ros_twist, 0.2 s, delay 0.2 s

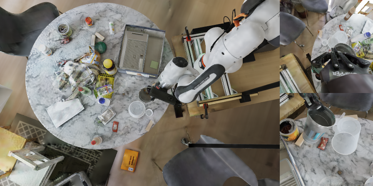R 392 165 188, 38 33 -86, 83 -54 16, 7. Camera 493 285 1356, -3 -14 -99, -98 19 0

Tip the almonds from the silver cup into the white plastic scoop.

twist: {linear: {x: -0.041, y: 0.093, z: -0.050}, angular: {x: -0.50, y: 0.34, z: -0.23}}
gripper: {position: 0.006}
